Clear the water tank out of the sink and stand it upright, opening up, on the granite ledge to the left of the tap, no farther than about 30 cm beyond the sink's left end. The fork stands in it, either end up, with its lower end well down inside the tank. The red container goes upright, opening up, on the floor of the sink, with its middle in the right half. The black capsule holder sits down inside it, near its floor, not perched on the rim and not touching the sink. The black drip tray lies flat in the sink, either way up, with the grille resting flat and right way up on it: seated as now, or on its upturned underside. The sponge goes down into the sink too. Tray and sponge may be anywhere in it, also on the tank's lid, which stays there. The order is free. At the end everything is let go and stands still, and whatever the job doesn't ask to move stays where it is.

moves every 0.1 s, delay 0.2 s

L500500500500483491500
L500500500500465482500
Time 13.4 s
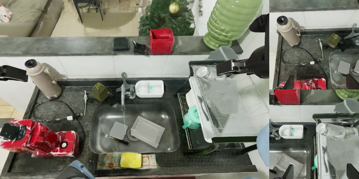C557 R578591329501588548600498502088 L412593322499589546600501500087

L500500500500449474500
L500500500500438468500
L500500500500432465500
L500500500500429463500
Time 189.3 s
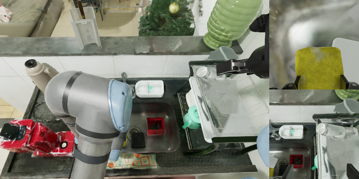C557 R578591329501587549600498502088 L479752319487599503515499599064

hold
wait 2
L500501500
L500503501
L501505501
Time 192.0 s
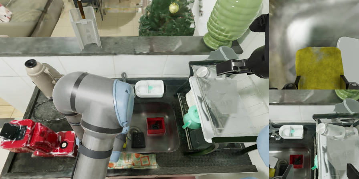C557 R578591329501587549600498502088 L479758318486599502515500599063

hold
hold
hold
L500499500500500500516
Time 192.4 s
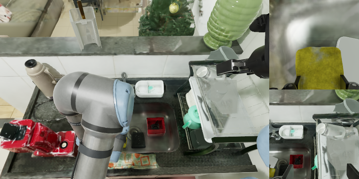C557 R578591329501587549600498502088 L479758318487599502515500599063

L500499500500500500516
L500499500500500500516
L500499500500500500516
L500499500500500500516
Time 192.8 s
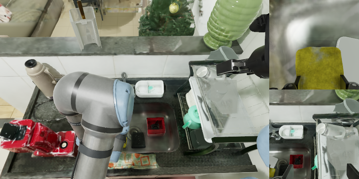C557 R578591329501587549600498502088 L479758318487599502515500599063

hold
hold
hold
hold
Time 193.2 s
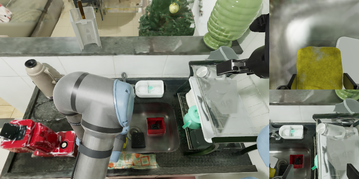C557 R578591329501587549600498502088 L479758318487599502515500599079

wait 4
L501495500
L501489500
L501483500
L502480500
L502478499500500500508
L502477498500500500508
L501476498500500500508
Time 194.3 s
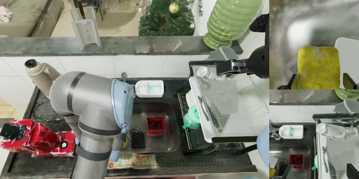C557 R578591329501587549600498502088 L479754318487599502515500599079

L501476498500500500508
L501481498
L501481497
L500480497
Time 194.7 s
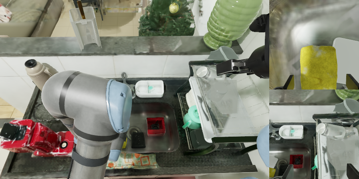C557 R578591329501587549600498502088 L479748318487599502514500599087

L500479496
L500477496
L500480496
L500479496
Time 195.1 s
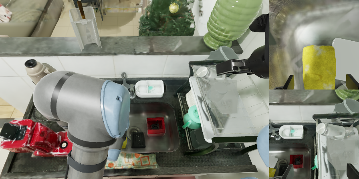C557 R578591329501587549600498502088 L479744317487599502514500599087

L500479496
L500477496
L501476496
L501479497
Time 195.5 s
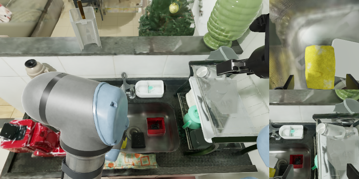C557 R578591329501587549600498502088 L479739316487599502514500599087

L501479497
L500479496
L500478496
L500476496
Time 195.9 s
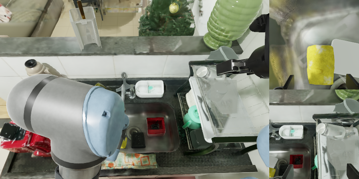C557 R578591329501587549600498502088 L479733316487599502514500599087

L500479496
L500485497
L500490498
L501495499
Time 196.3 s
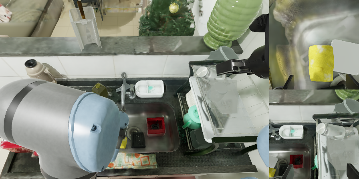C557 R578591329501587549600498502088 L479728315487599502514500599087

L501497499
hold
hold
hold
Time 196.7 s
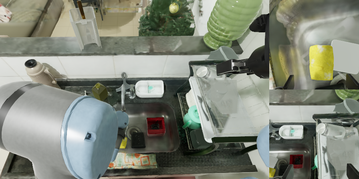C557 R578591329501587549600498502088 L479727315487599502514500599087

hold
hold
hold
hold
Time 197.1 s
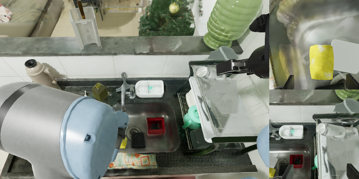C557 R578591329501587549600498502088 L479727314487599502515500599087

hold
hold
hold
hold
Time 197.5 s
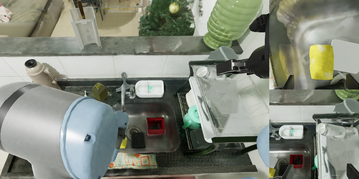C557 R578591329501587549600498502088 L479727314487599502515500599087

hold
hold
hold
hold
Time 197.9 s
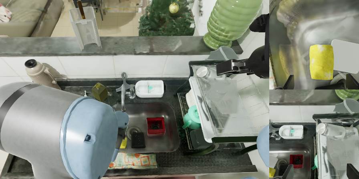C557 R578591329501587549600498502088 L479727314487599502515500599087

done
